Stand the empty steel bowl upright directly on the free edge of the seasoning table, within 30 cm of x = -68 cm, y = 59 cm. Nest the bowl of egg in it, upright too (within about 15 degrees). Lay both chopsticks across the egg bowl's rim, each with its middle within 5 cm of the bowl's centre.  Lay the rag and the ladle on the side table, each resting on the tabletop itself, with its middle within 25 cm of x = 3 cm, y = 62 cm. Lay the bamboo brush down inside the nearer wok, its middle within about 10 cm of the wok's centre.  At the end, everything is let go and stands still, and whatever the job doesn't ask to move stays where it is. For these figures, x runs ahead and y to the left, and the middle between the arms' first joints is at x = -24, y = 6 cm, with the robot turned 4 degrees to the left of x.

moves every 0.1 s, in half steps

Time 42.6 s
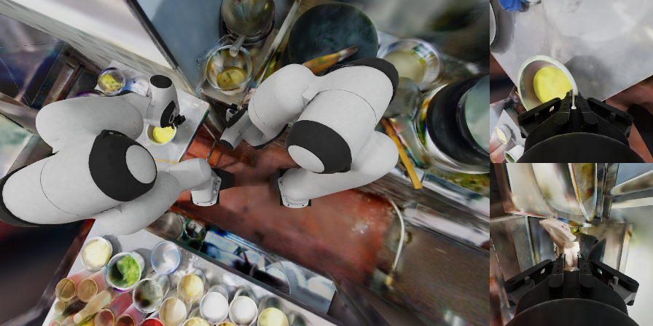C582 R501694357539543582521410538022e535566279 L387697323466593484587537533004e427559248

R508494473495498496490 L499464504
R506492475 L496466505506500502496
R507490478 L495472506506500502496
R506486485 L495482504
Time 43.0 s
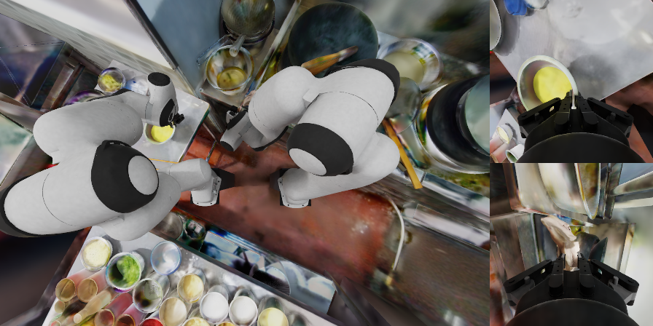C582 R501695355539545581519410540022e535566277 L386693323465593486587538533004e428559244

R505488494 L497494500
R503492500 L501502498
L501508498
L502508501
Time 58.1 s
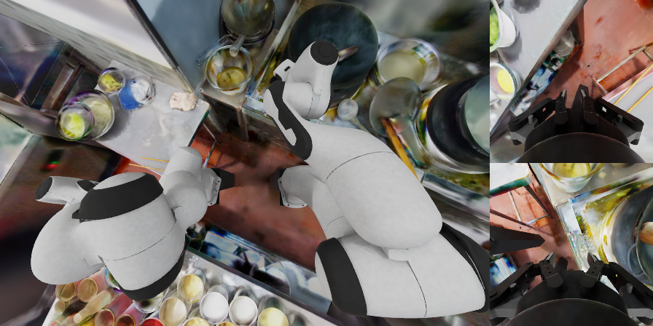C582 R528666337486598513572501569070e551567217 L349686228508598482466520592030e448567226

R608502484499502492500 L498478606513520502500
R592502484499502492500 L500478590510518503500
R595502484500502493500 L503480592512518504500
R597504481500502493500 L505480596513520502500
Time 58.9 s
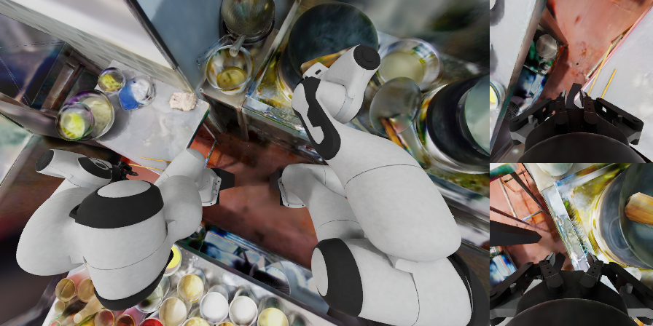C582 R552668333486598513575502566070e550570212 L347685253504599486485514598030e443567222

R605508474500502493500e477508488 L513486605516524502500e490516457
R591508476500502493500 L517486590513520502500
R594510476500502493493 L524496591514520501500
R593510473500500493493 L530504590516522502500
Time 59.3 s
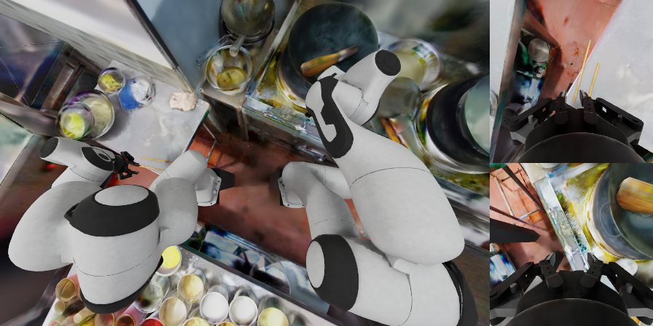C582 R564669331486598514576502565067e548570211 L348685265502599490496510599030e439566220

R602514472499500494494 L535514597517524500500
R588512474 L534512581514520501500
R591514473501500496500 L537520571513518500500
R593518473 L539528565511518498500
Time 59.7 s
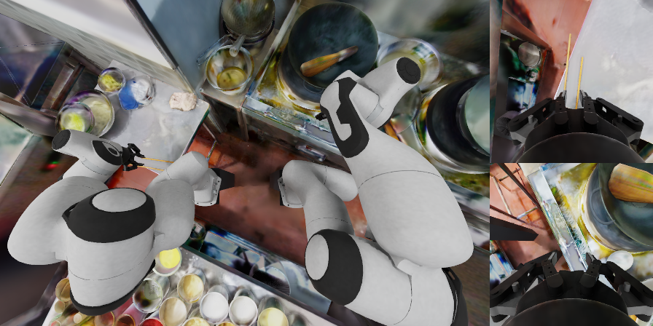C582 R576670327485598515577502564064e547570211 L352688276500600495506505600030e436566219

R603522470499502494500 L542538564512520497500
R589522475499502494500 L536534552510516497500
R594526476499502494495 L523524535505510496500
R598530476499500494495 L513512520504506495500
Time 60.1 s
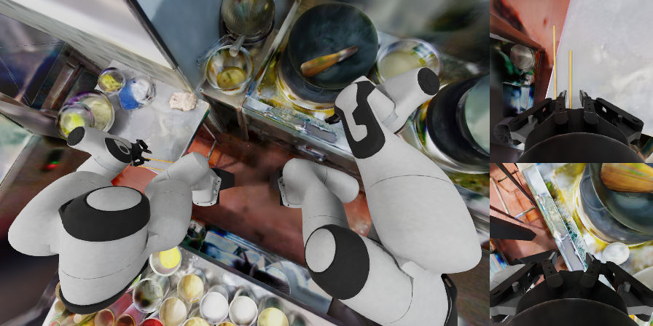C582 R586671324484597518578501562061e546570212 L357693282500600497514503599030e434566220

R608534474499500494495 L503502512
R594532478496500495500 L502498511
R600530478495500494500 L502496511
R607528478495500494500 L500496513e488508479
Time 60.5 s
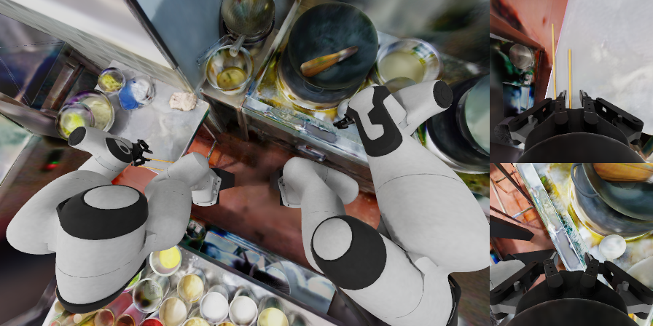C582 R596674320483596521579501562058e547568215 L357693282501600498514502599030e432565220

R618528476495500494500e544468561 L499496512e488508479
R604526478495500494500e543472555 L498494509
R606528475495500494494 L496492505
R608530476495500494494 L497492498
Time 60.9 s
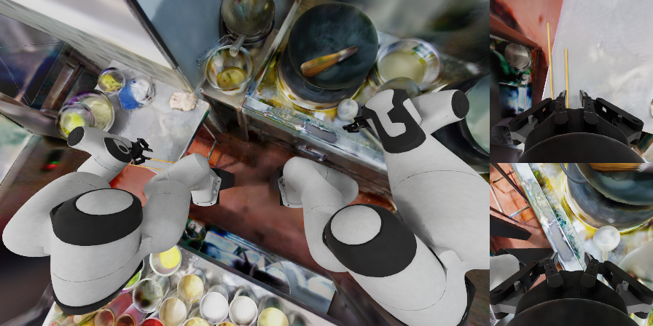C582 R608676317482596523580500560055e551566219 L357693284503600500515500599030e430566219

R615530474495500494494 L499494494
R600528478492498494500 L502496494
R604530476494498495500 L503498492
R608530476494498495500 L502496494
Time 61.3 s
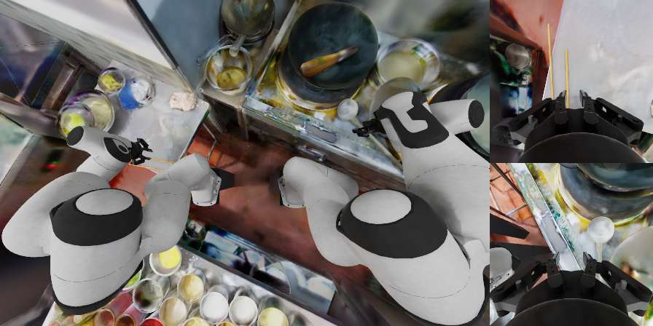C582 R620679313482595525580500560052e556564224 L357693284503600499515500599030e430566219

R614532476495500496500 L501496496
R598528484495500496500 L501496498
R599530485494500498494 Le502510481
R602530484494500498494 Le500508483
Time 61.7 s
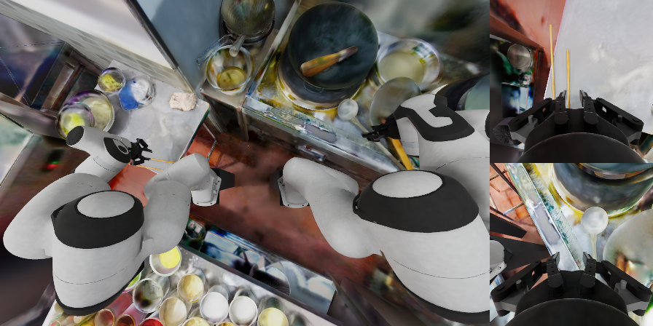C582 R631681309481594527581500559048e561562230 L357693283502600498515501599030e431566218

R612532482495500496495
R599530482492500497500e558492582 L505500504
R601530479491498496500e560494590 L505502504
R603530480492498497500 L503504502
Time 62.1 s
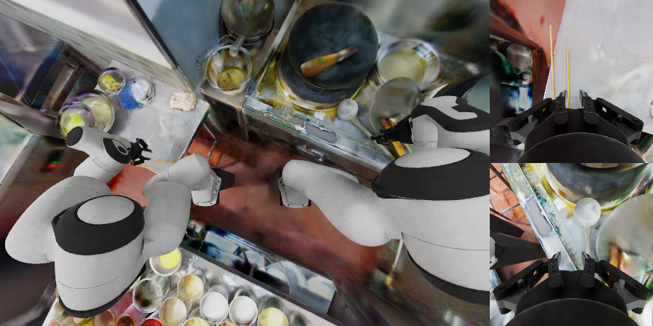C582 R643684306480594529582499557046e568561238 L357692283502600499515500599030e431567216

R603528480494498498500 L502504501
R596526475491498496500 L503504500
R582522477486498495495 L501504498
R566518482485496494495 L501504498e496504492
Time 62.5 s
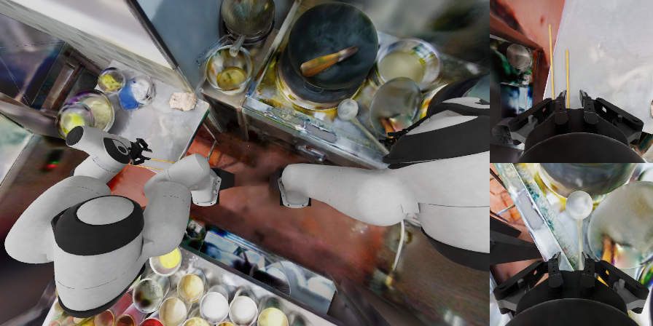C582 R653687303480593531583499556043e574561248 L357692283502600499515501599030e430567216

R558514489488494496495 Le496504489
R554508491491494496500e555518467
R554506488494494495500e559522439
R550502490
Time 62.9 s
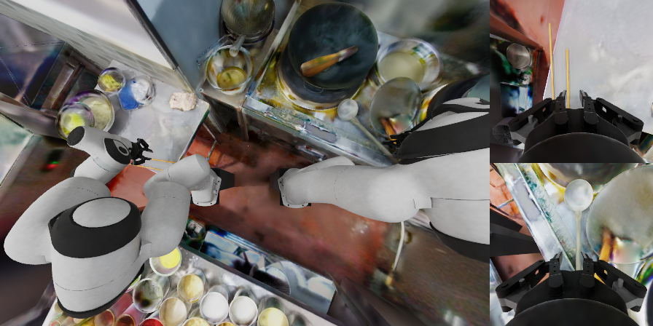C582 R658689301480594526581501558040e579563248 L357693283502600499515501599030e429567215

R541500499
R540498500e550530417
R543498500e546530422
R543496503501504496500
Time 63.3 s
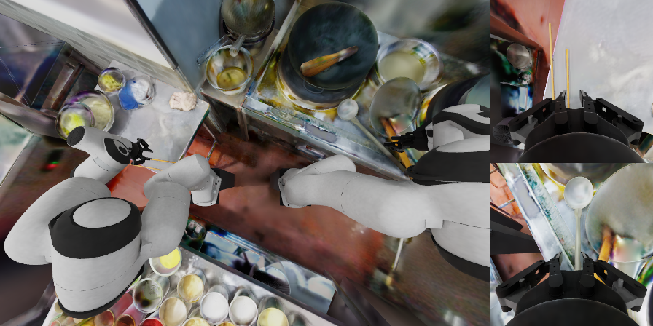C582 R660691300478594527581502559040e585566240 L357693283502600499515501599030e429568215

R542494504502504497500 Le498508486
R539492502501504496500 Le498506486
R534492501498502493500e519516469
R529492502495502494500e513512480
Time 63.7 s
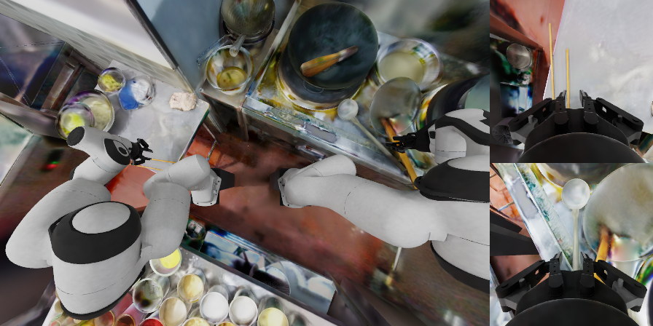C582 R662691300478593529582501558040e588568235 L357693283502600499515500599030e429568214

R528490503495502494500
R526488505496502492500
R528488503496502492500
R524488505498502493500
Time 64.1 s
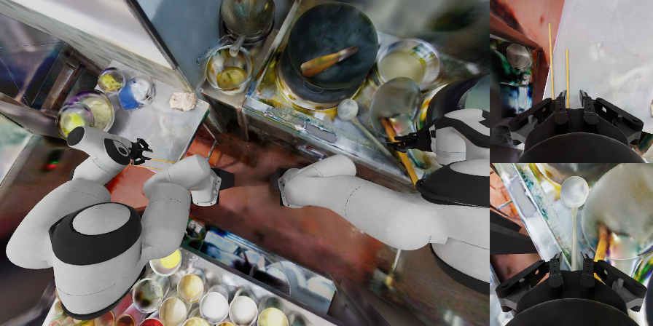C582 R664690300479594528582501557040e589569233 L357693283502600499515500599030e429569213

R515492504
R508498503
hold
hold
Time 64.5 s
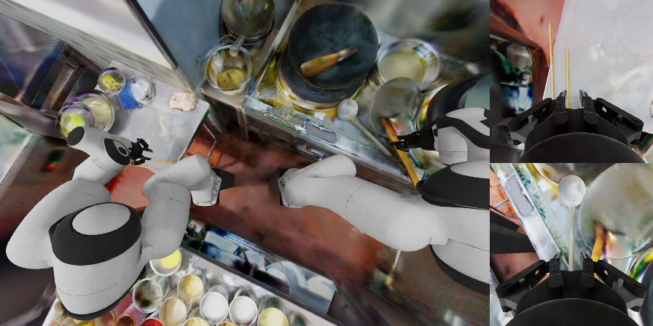C582 R666689301481594528582500557040e589569233 L357693283502600499515500599030e429569213

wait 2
R497502498
R498502496
R498502496
R498502496
R498502496
R498502496
R495514504 L492512491
R491526508 L483524482
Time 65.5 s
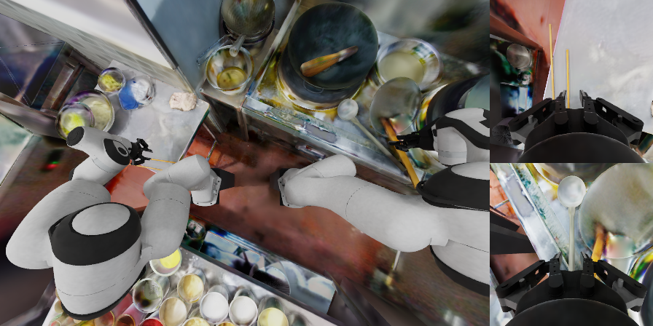C582 R665690301481594528582500557040e590569232 L357693283502600499515500599030e428568214

R486550519 L480552480
R478570529e548530483 L478580483
R474582538499502502500e560540480 L479602484
R478564536 L486590485
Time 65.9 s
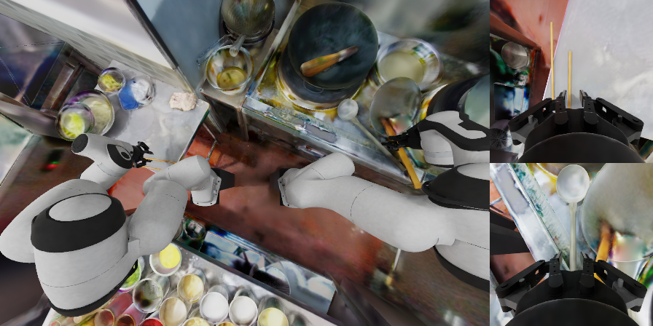C582 R662699303482595526582500557040e594572232 L354700281502600502512498599030e423566218

R482560534 L494582485493504500500
R489556527 L496570489493504502500
R496558522 L495556494
R494562521 L496548495
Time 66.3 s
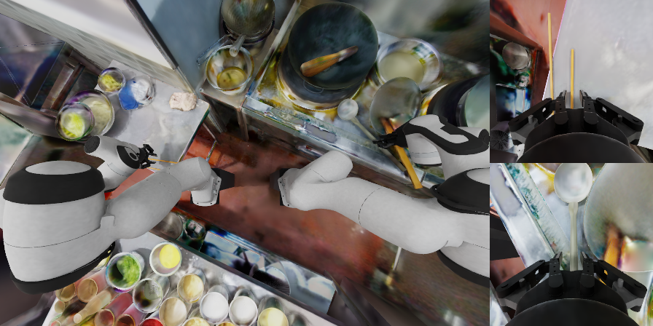C582 R660708307481594527583500556040e601577231 L354709280501600499513501599030e414562231

R494556521 L499534494
R497548518 L500524497
R502530511 L500516497
R506514505 L498510499
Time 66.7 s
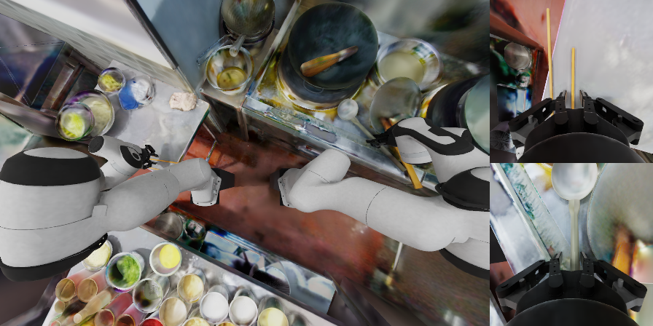C582 R657715310480594528582501557040e606580232 L354711280501600497513502599030e412562236

R510504500 L498510499
R514498498 L498510499
R512496497500500497460 L500510497503502500470
R511496498498500499460 L504510495501502498470
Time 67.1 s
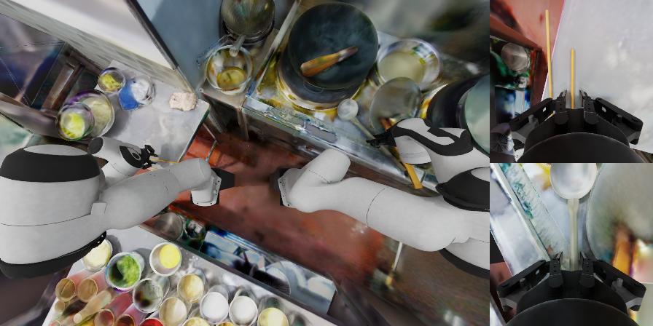C582 R658716310481594528583500556031e606581232 L353712280501600499514501599021e411561237

R508498499498500499462 L505508496500502497472
R501500498498500499477 L506504499501500498487
R500500497498500499478 L506498499500500500494
R500500497498500499478 L506498499500500500494
L507498500500500500494
L507498500
L507498500
L507498500
L507498500
R496484492 L506482499
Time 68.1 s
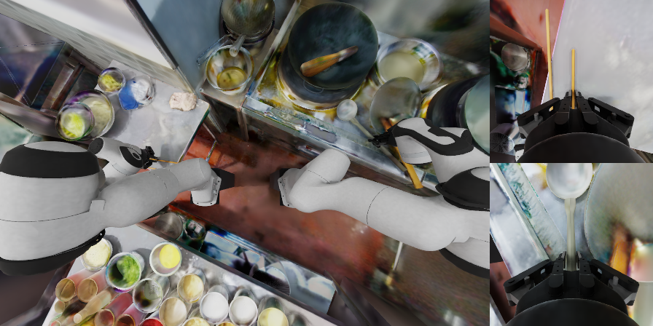C582 R659716310481594528583500556022e606580232 L353712280501600499514501599006e411561237

R494470488 L506468499
R483428470e434458478 L504428498
R472388451e391436468 L500390503e601542336
R470392450 L495394506506496502494
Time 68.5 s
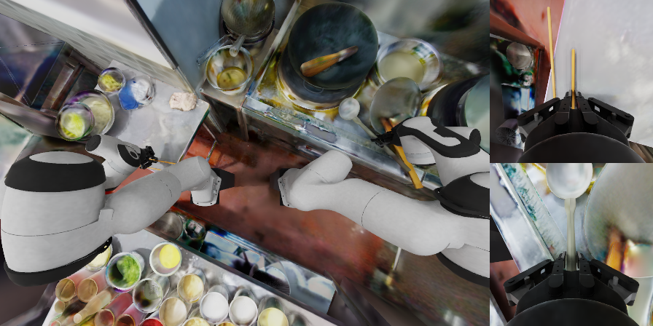C582 R658708309482594529583499556022e602578229 L355708279504600495516504599006e416562232

R473420452 L488412509509496504494
R475456464 L491442506509496504494
R474474481 L494466498505496504494
R476476492503494502490 L496482495
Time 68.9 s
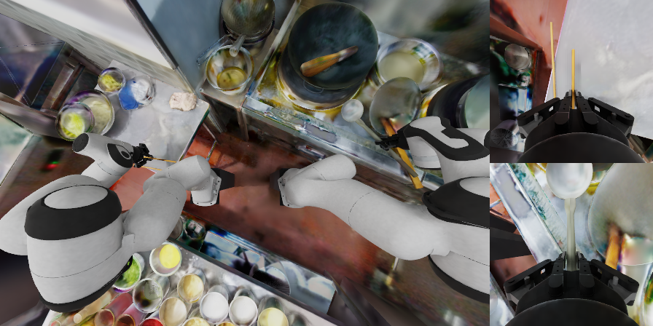C582 R656701303483595526584500554022e592573227 L354700280503600500515500599006e423565220

R482476497505494504490 L498486493
R488478496505496504490 L498488496
R492482497506496502490 L498486499
R494484498506496502490 L497488500
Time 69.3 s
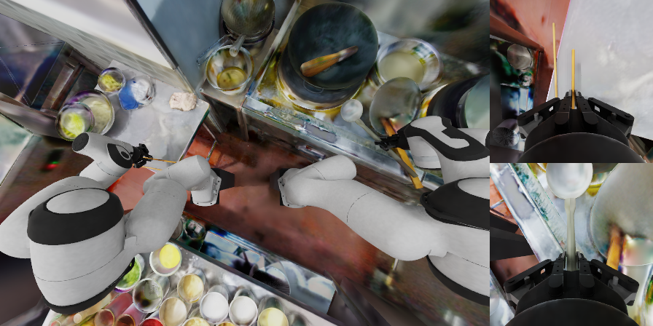C582 R655700302482595526584501555022e591572226 L354699280502600499515501599006e423566219

R493484500506496502490 L497492500
R492484501506496502490
R493486500
R497492498 L501504498
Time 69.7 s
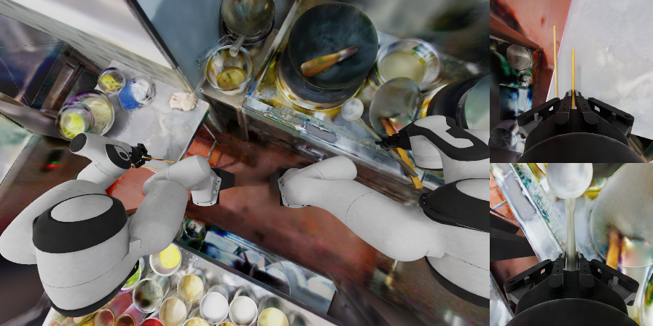C582 R655698303481594528583500556022e590572226 L353698280501600500514500599006e425567216

R497496498 L501506498
L503506500
L503506500
L502504501
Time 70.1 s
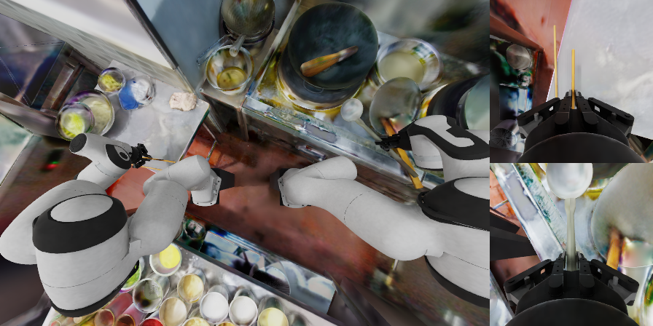C582 R654698302481594528583500556022e589571227 L354698280502600500514500599006e425567216

L502504501
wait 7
R482466501500496500490 L481472476
R457432500500492500490 L466444452498504499494
R434394498500488500490 L452418414
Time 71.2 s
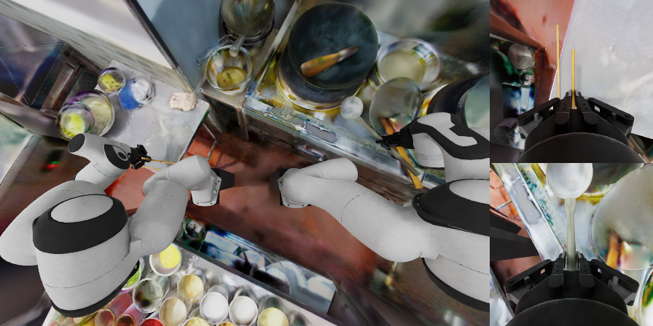C582 R651692303480594527581500558022e585570225 L352697276503600497514503599006e426567215

R419376491498488499490 L443396387503508502494
R422388491501490498490 L456406382508508503494
R428398496506494499490e421530395 L474424385509508504494
R435402503508496499490 L491446396510506503494
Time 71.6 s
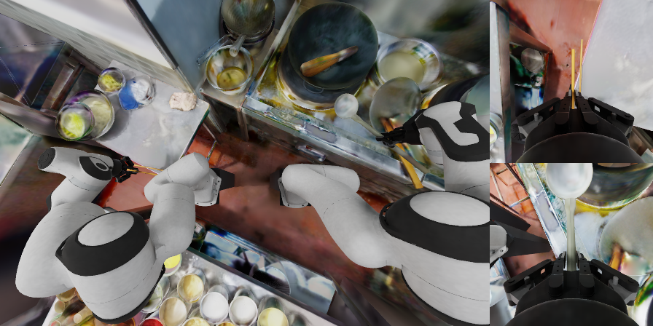C582 R640678302477595522576504565022e571567220 L345686259503600496517504599006e436572208

R450420503510498500490 L501464426509506502494
R444424508510498497490 L507476428507506500494
R440428510508498496490 L509480422506508502494
R429430511506496495490 L512484408506508502494
